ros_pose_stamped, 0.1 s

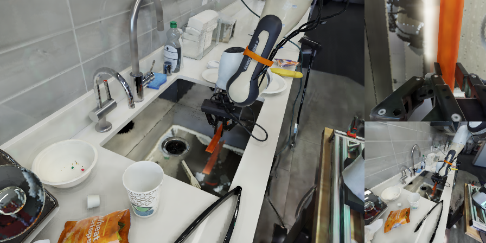R 467 -144 67, -1 2 -100, 100 5 -1, 26. Camera 272 604 695, 35 -71 -61, -88 -48 6
pose: {position: {x: 0.4666, y: -0.1441, z: 0.0666}, orientation: {x: -0.689, y: -0.724, z: -0.003, w: 0.009}}
gripper: {position: 0.0258}

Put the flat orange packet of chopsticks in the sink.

pose: {position: {x: 0.4713, y: -0.1480, z: 0.0345}, orientation: {x: -0.692, y: -0.721, z: 0.003, w: -0.001}}
gripper: {position: 0.0000}
